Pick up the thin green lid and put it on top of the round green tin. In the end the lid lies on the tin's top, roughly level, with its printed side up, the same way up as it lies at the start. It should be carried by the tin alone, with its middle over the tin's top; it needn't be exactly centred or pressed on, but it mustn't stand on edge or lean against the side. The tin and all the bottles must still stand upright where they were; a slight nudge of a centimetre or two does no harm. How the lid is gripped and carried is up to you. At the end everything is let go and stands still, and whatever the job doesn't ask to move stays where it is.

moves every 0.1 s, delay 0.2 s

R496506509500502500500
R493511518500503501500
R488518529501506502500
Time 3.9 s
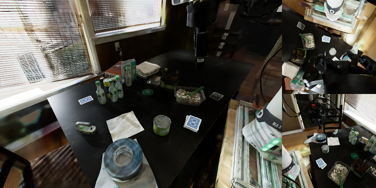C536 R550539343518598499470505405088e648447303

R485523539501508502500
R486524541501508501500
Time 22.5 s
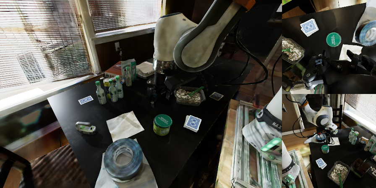C536 R524592355500600501419500442088e602445326

R497498501
R497498501
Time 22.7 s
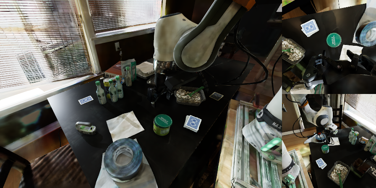C536 R524592355500600500419500442088e602445326

R497499501
hold
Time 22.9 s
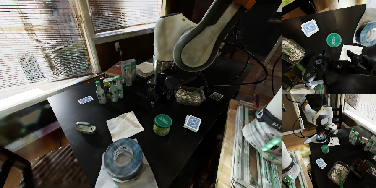C536 R524592355500600500419500442088e602445326

hold
hold
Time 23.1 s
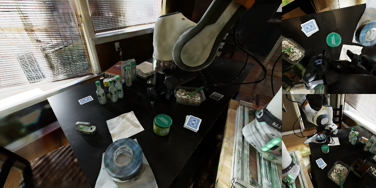C536 R523591355500600500419500442088e602445326

hold
hold
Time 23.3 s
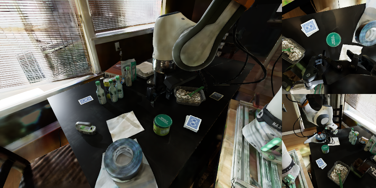C536 R523591355500600500419500442088e602445326

hold
hold
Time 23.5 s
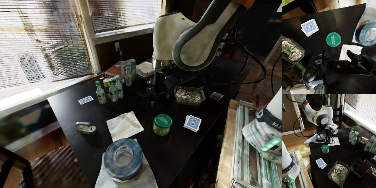C536 R523591355500600500419500442088e602445326

hold
hold
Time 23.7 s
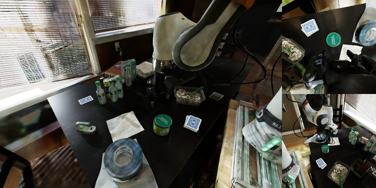C536 R523591355500600500419500442088e602445326

hold
hold
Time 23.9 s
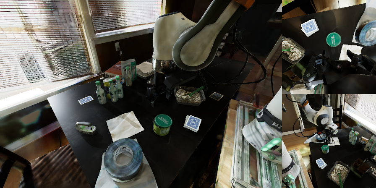C536 R523591355500600500419500442088e602445326

hold
hold
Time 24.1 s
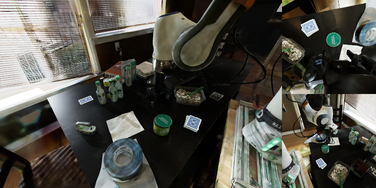C536 R523591355500600500419500442088e602445326

hold
hold
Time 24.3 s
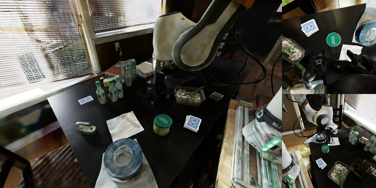C536 R523591355500600500419500442088e602445326

done
